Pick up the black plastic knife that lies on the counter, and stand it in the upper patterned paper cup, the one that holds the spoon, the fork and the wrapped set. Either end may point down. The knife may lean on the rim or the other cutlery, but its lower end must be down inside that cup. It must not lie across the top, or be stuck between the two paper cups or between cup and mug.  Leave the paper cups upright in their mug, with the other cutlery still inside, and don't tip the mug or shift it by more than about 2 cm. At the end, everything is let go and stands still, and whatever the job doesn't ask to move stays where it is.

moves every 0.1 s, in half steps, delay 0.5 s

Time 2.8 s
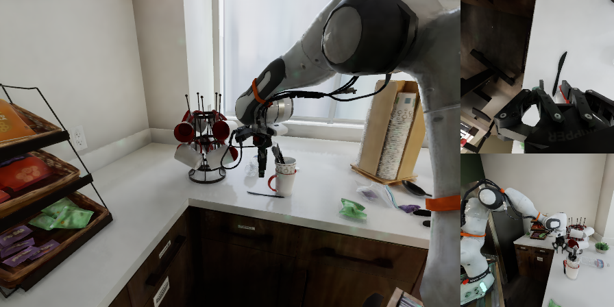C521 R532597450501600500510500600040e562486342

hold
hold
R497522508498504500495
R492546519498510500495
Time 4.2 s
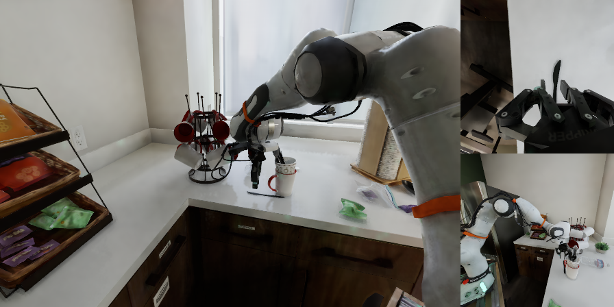C521 R528617458500600499527501596035e555498353

R501512508
R503516506
R504516504
R504516504
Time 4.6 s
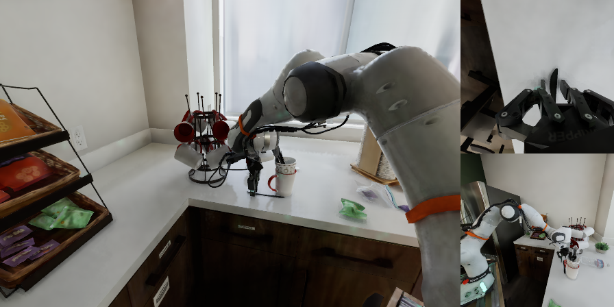C521 R527626461501600499534501594035e553506358

R504516504
R504516504
R504516504
R504516504
R504516502
R504516500
R504516500
R504516498
R502516498
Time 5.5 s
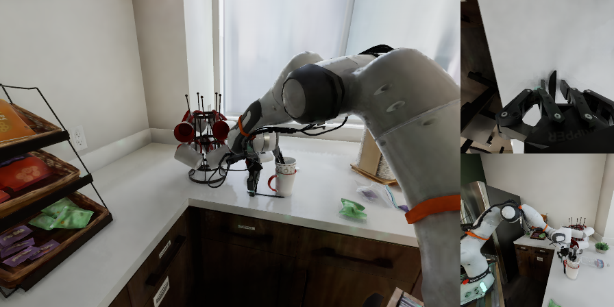C521 R527627462500600499534501594035e552506359

R502516498
R502516498
R502512498498500500465
R502508498498500500465
R502508496498500500468
R503508494498500500478
R503504494498500500487
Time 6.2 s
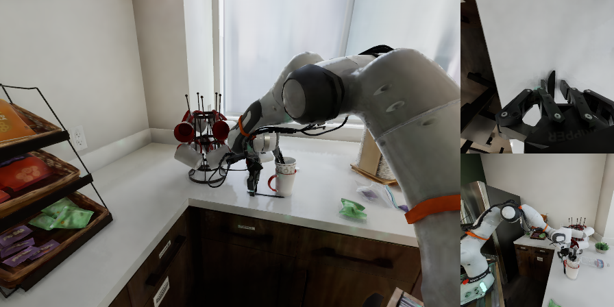C521 R527627463500600500535500594035e552506359

R503502492498500500487
R500496478498500500487
R497490464
R496464439500504502490
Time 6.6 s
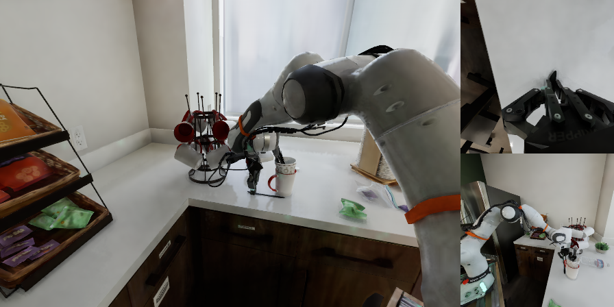C521 R527626463500600500535500594013e552506359

R494440415501506506490
R499390400508510525490
R508342394516512544490
R529304404523512558490
R547284410526508565490
R563284426532508567490
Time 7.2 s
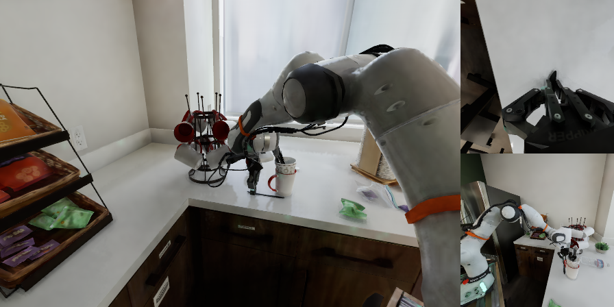C521 R526626462499600501536500593013e553504357

R568292436534510565490
R571306452540514564490
R570318464542518564490
R568336476544522562490
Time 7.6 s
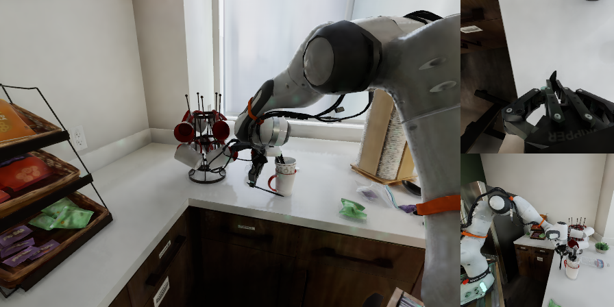C521 R526610456479597510544500590013e560491347

R568350482547524561490
R567368490549522559490
R569382496553522557490
R564406500553518553490
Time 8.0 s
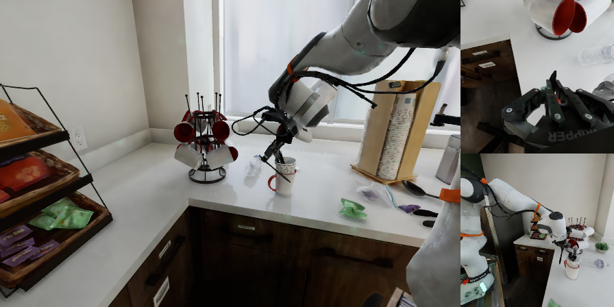C521 R536580456449580530553502585013e574477330

R558426501552514549490
R545450496544508540490
R530468497539504534490
R515482493528500523490
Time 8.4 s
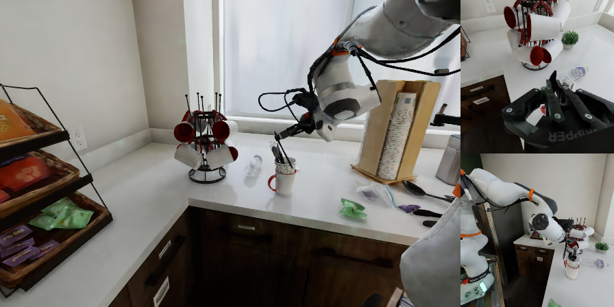C521 R548560460434551556566502575013e581472320

R503490490521498514490
R493490487513496507490
R490484483510496505490
R488482481508496503490
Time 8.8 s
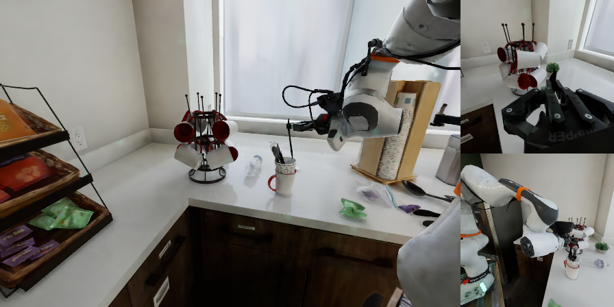C521 R559550463432518571573502569013e584472320

R490482481506496503490
R490482481506496503490
R492486481
R496488482
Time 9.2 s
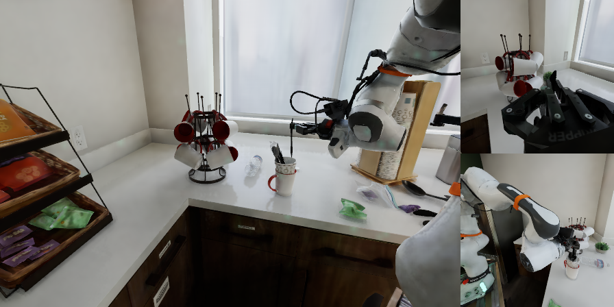C521 R561550465432507573573501568013e584473324

R498492484
R499492488
R499494492
R500496496
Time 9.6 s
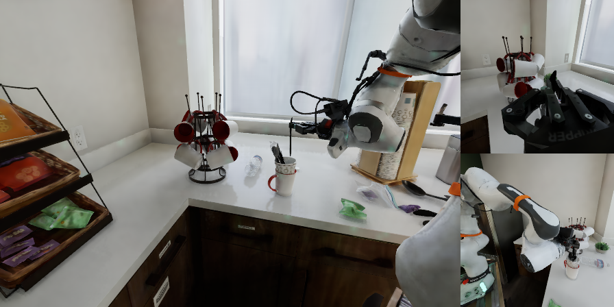C521 R560549464431505572572501569013e584474324

hold
R500504502
R500504504
R500504504
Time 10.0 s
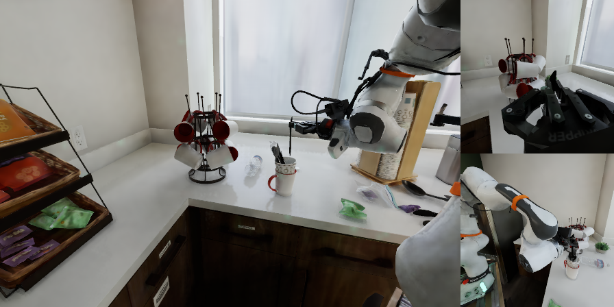C521 R560548462431503572572500569013e585473322

R500504504
R500504504
R500504504
R500504504
R500504504
R498520500
R494538497
R494566495
R494588495
R496602498
R500608500
R504598502
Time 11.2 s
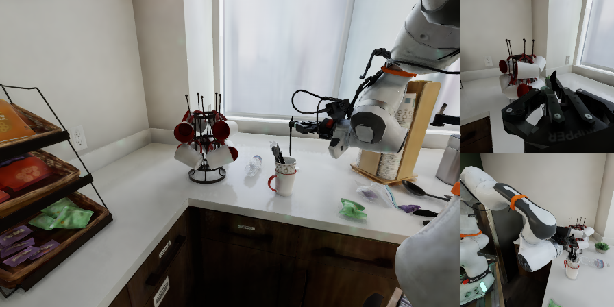C521 R560548462431503572572500569013e585473322

R506586505
R505564507
R505548509
R505528511
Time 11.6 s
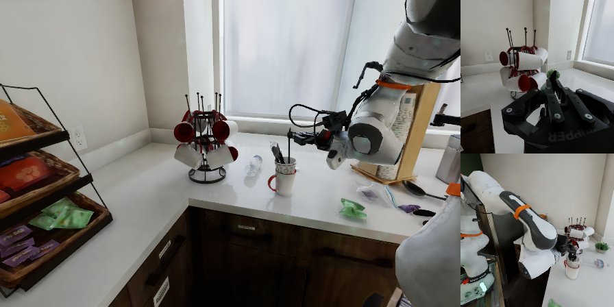C521 R559560460430505572572500570013e584475328

R505516511
R503506512
R503500512
R503498514
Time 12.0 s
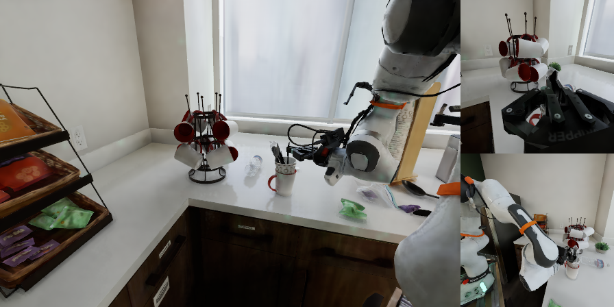C521 R559574459430505572572501570013e583479336

R503496514
R503498514
R503500510
R501502508
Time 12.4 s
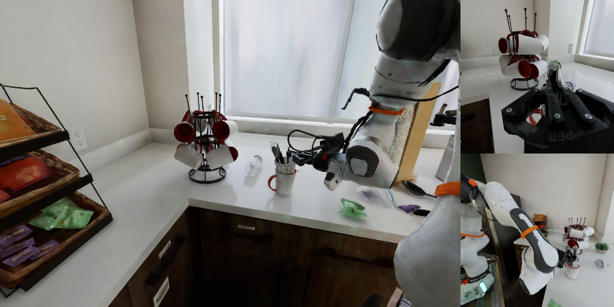C521 R559577459430505572572501570013e583480339

R500502504
hold
hold
hold
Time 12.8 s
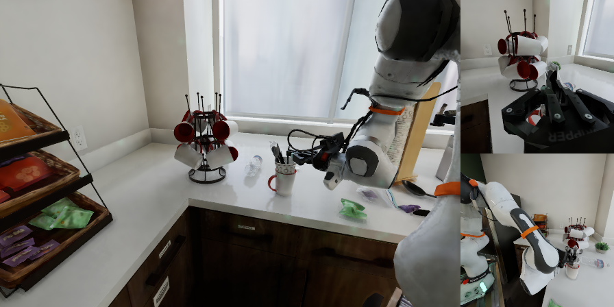C521 R560577460431504572572500569013e583481339

hold
hold
hold
R500498498500500500521
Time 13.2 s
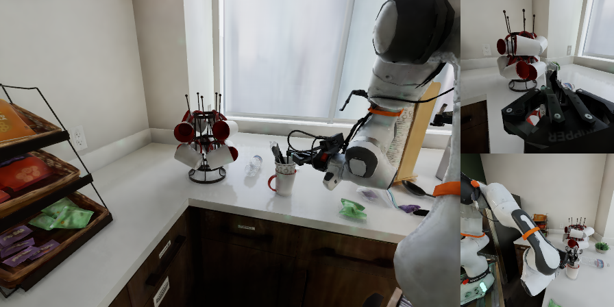C521 R560577461431503572572500569013e583481340

R500498498500500500521
R501498494500500500524
R503496492500500500515
R514492475500500500517
R528488458500500500511
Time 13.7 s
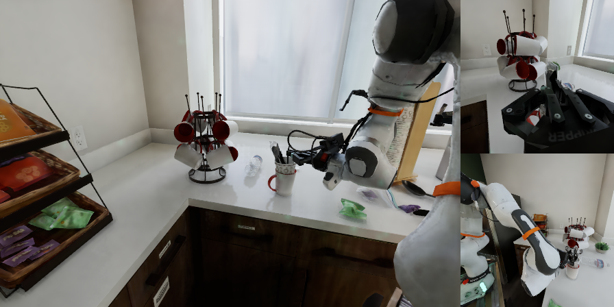C521 R560577461431503572572500569013e583481340

R547482428500500500540
R559476401498498500540
R561470387498498500539
R557466385500498500529
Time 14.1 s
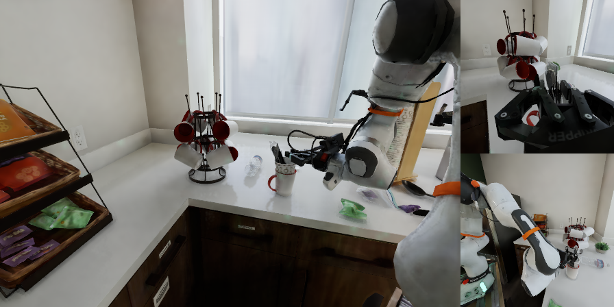C521 R560577461431503572572500569039e583481340

R532470411500496500519
R510478437500496500510
R494486457
R487494469498494498500
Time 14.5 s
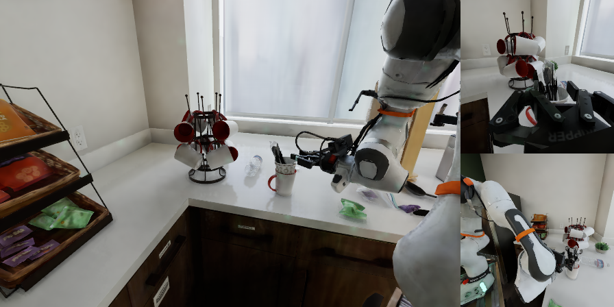C521 R567577455432503573573500568064e585480337

R486498475498494498500
R488498477498494498500
R492496479
R495494486
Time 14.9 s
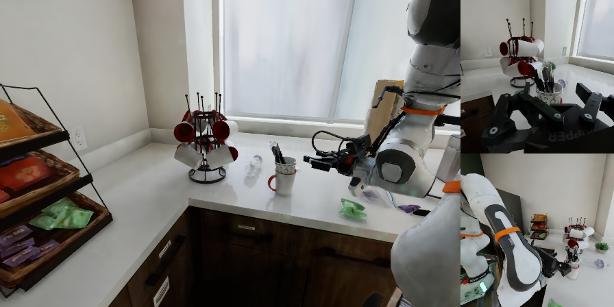C521 R574573446433503574574500567088e588476330

R501496492
R502498498
hold
R502504502
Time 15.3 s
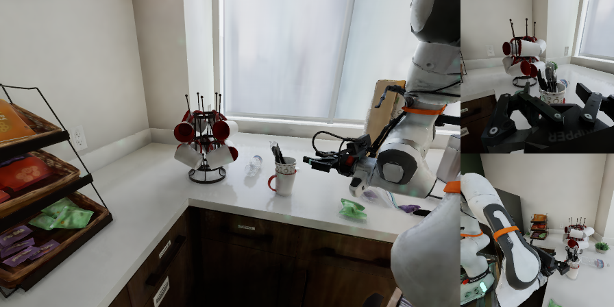C521 R573573444431503573573500569088e588475328

R502506504
R500506504
R500504504
R500504504
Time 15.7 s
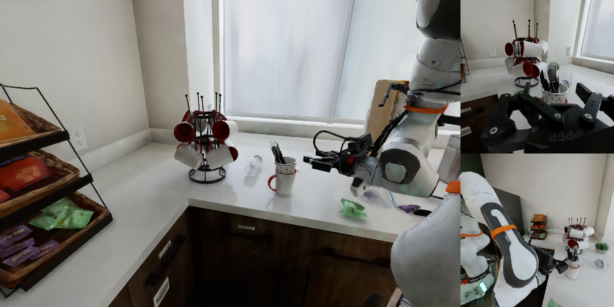C521 R572572442431503572572500569088e589475327

R500504504
hold
hold
hold
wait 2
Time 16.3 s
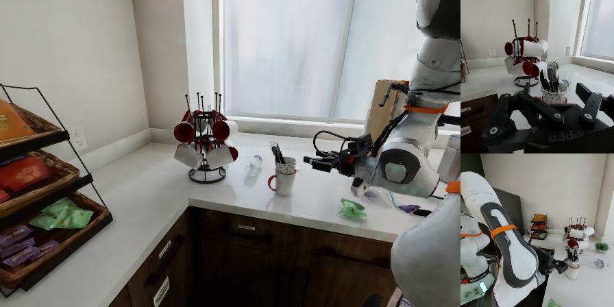C521 R572572442431504572572500569088e589475326

hold
hold
hold
hold
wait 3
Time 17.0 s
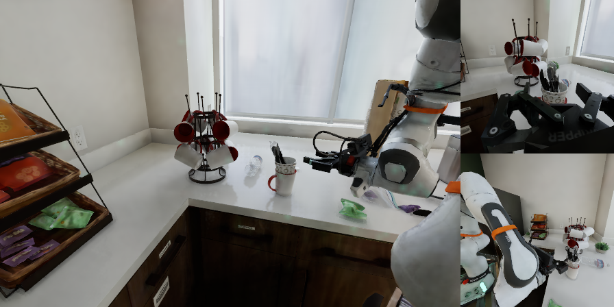C521 R572573442431504572572500569088e589475327

done
